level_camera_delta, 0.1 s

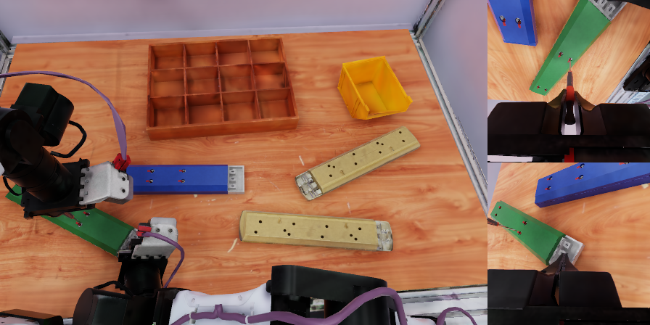R -195 670 164, -29 40 87, 90 42 11, 0. L -308 576 208, 2 100 2, 14 1 -99, 13. Camera 697, 2 89 46, 100 -2 0

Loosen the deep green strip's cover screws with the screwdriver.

R511527494496497489500 L498503500500500501487
